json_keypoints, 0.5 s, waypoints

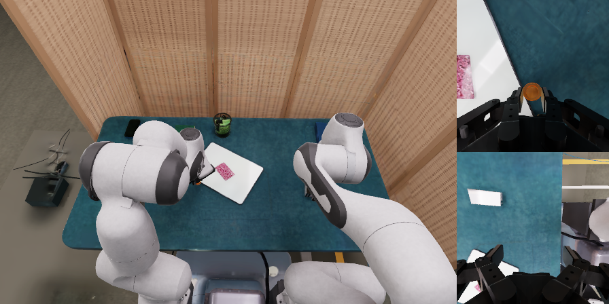R 316 -247 293, -7 1 -100, -100 -1 7, 85. L 436 186 69, 1 0 -100, -67 74 -1, 27. Camera -148 37 1136, 57 2 -82, 7 -100 3
{"right": {"points": [323.6, -247.6, 412.3, 368.1, -246.4, 289.1, 263.4, -247.4, 296.0]}, "left": {"points": [434.8, 186.2, 188.8, 420.9, 203.1, 68.5, 452.0, 168.5, 69.1]}}

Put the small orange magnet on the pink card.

{"left": {"points": [515.6, 83.5, 171.7, 509.1, 90.7, 51.7, 522.6, 75.7, 51.8]}}
